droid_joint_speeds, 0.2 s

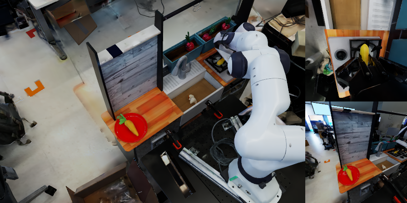R joints -35 79 -7 -61 28 147 29, 597 -477 158, 24 0 -97, 97 3 24, 28. Camera -36 487 1414, 43 -29 -85, -56 -83 0

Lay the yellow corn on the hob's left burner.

[0.00, -0.02, 0.00, -0.03, 0.01, 0.01, -0.01, 1.00]
